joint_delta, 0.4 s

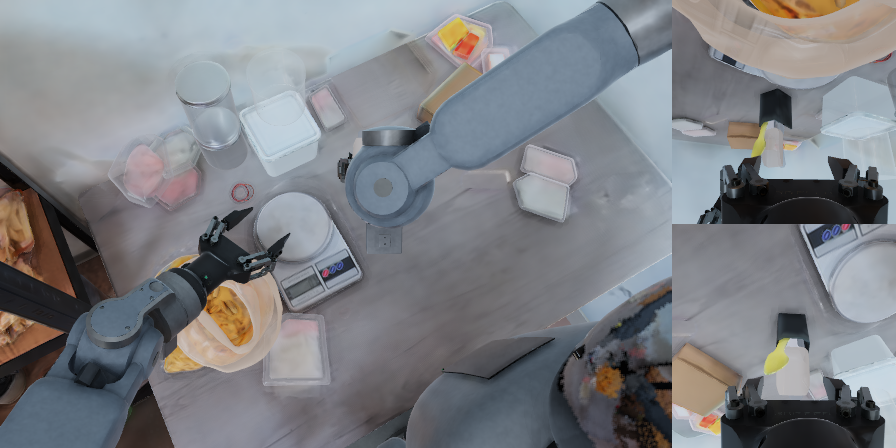R joints 62 72 -90 117 0 -33 -74, 442 -81 215, 46 -27 -85, 48 88 -1, 65. L joints 116 17 -61 -116 106 3 -23, 440 110 204, 37 -80 -47, 91 42 0, 74. Camera 127 163 951, 32 -18 -93, -49 -87 0

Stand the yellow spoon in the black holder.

R565506527514558510485500 L500500500500500500500501
